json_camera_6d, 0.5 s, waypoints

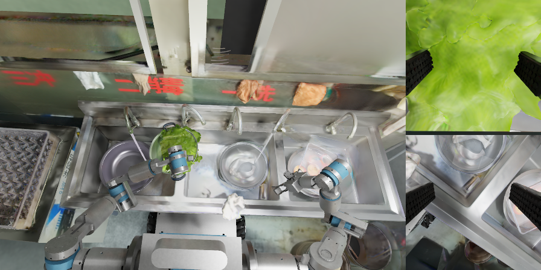R 371 223 1110, -6 19 98, 81 -57 16, 93. L -123 145 1273, -3 24 97, 99 -8 6, 83. Camera 1277, 2 -42 -91
{"right": {"position": [0.371, 0.223, 1.110], "rotation": [-0.586, -0.801, 0.117, 0.807, -0.567, 0.164], "gripper": 0.093}, "left": {"position": [-0.123, 0.145, 1.273], "rotation": [-0.094, -0.966, 0.240, 0.995, -0.083, 0.056], "gripper": 0.083}}

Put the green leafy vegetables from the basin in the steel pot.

{"right": {"position": [0.370, 0.223, 1.110], "rotation": [-0.587, -0.801, 0.117, 0.807, -0.567, 0.165], "gripper": 0.093}, "left": {"position": [-0.121, 0.146, 1.277], "rotation": [-0.100, -0.966, 0.240, 0.994, -0.090, 0.055], "gripper": 0.044}}
